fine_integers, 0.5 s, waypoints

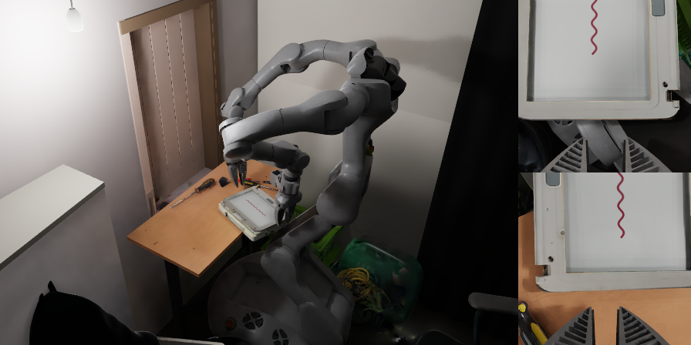R 492 -108 70, -10 6 -99, 54 84 0, 21. L 226 66 73, 13 -9 -99, -53 -85 1, 32. Camera -235 1462 1308, 31 -77 -56, -93 -37 0
49153,-10801,7046,-8463,-29094,-521,2061,22566,6626,7321,29639,-8488,2349,3201

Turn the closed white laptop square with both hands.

48806,-10660,4505,-8451,-29045,-434,0,23028,6520,4671,29589,-8613,2376,0
